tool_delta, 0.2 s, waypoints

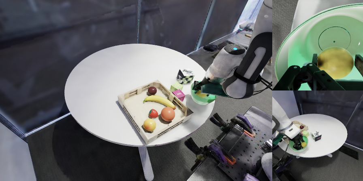R 401 583 567, 5 97 23, -98 0 22, 68. Camera 613, 1 70 71, 100 -2 0

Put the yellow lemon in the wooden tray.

R499500501500500499499
